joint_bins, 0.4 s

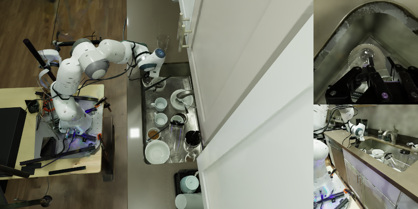R joints 21 28 7 -113 14 133 70, 495 315 -97, -21 16 -96, 77 63 -6, 30. Camera 477 -586 1220, 4 45 -89, 100 -8 0

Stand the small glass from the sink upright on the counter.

128 132 129 128 128 132 128 87
